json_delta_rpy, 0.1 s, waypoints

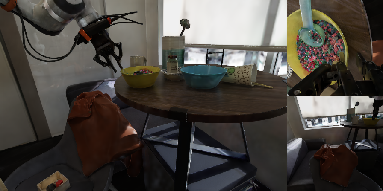R 536 -129 81, 26 -34 -90, -56 71 -43, 25. Camera 67 -609 209, 75 56 -36, 58 -81 -5

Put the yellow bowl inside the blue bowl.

{"arm": {"position": {"x": 9.7, "y": -6.0, "z": -13.4}, "rotation": {"roll": -0.1, "pitch": -0.6, "yaw": -0.2}}}
